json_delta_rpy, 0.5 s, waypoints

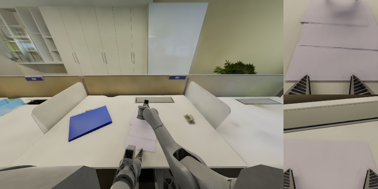R 519 -34 18, 76 -16 -63, -21 -98 0, 120. L 140 67 17, 76 -10 -64, -13 -99 0, 68. Base. Camera -123 26 582, 87 0 -50, 0 -100 0

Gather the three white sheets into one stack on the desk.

{"right": {"position": {"x": -22.8, "y": 16.2, "z": -3.2}, "rotation": {"roll": 0.1, "pitch": 0.8, "yaw": 1.9}}, "base": {"forward": -0.1, "left": -0.1, "turn_left": 0.0}}
